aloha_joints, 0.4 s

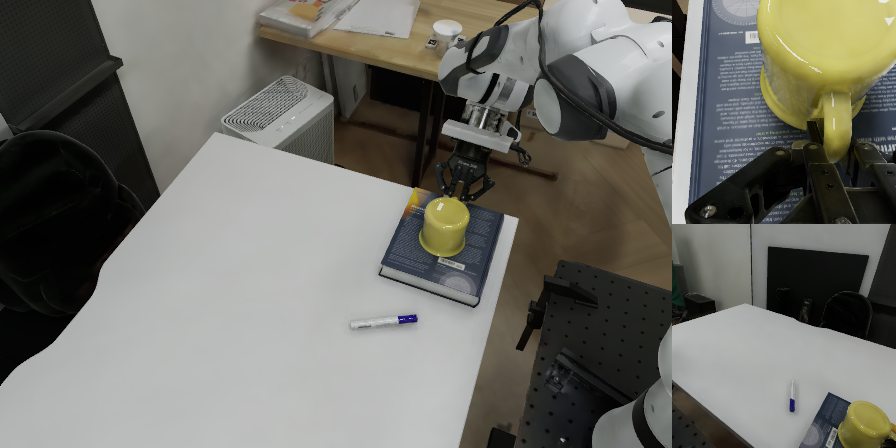R joints -48 61 -12 -78 33 100 19, 386 -419 77, 3 64 -76, 100 -5 0, 17. Camera 297 411 962, 26 -60 -76, -92 -40 0
[-0.836, 1.071, -0.206, -1.360, 0.583, 1.747, 0.327, 0.19]

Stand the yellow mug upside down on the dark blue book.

[-0.829, 1.066, -0.210, -1.363, 0.577, 1.746, 0.328, 0.51]
